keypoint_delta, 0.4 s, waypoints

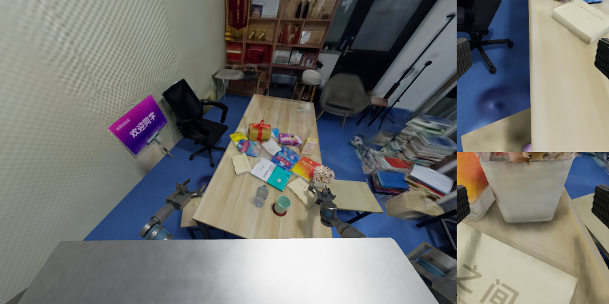R 636 887 522, 44 42 79, 87 0 -48, 92. L -180 737 456, 31 46 83, 94 0 -35, 92. Base. Camera 947, 0 72 69, 100 0 0

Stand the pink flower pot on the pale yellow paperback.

R531511545481500503495500511 L500500500505500499496500502
